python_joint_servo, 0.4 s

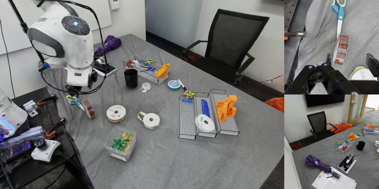R joints -16 -3 -17 -149 20 128 27, 329 -141 179, -9 39 -92, 97 26 2, 64. Camera 255 -730 624, 41 62 -67, 81 -58 -4
arm.servo_j([-0.272, -0.059, -0.294, -2.609, 0.346, 2.233, 0.473])
arm.gripper.move(0.064)

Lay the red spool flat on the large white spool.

arm.servo_j([-0.283, 0.036, -0.307, -2.605, 0.447, 2.299, 0.460])
